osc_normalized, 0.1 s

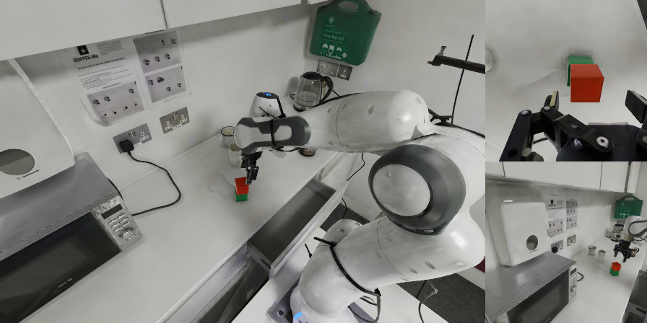R 424 -103 135, 11 16 -98, -84 54 -1, 87. Camera -16 332 770, 54 -51 -67, -70 -72 -1

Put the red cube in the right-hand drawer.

[0.002, 0.003, -0.023, 0.000, 0.000, 0.000, -1.00]
